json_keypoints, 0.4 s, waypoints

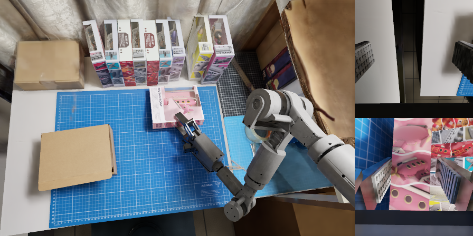R 431 -164 60, 84 44 -31, 34 3 94, 49. L 377 432 159, -1 -1 -100, 1 -100 1, 81. Camera 234 -42 775, 28 -16 -95, -12 -98 13
{"right": {"points": [329.8, -217.1, 97.8, 418.9, -165.2, 27.4, 442.3, -163.1, 92.8]}, "left": {"points": [378.0, 433.4, 278.7, 377.4, 382.0, 159.1, 376.2, 482.6, 158.2]}}

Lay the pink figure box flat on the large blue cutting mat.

{"right": {"points": [334.3, -206.2, 99.5, 413.5, -161.4, 8.9, 448.5, -147.9, 92.6]}}
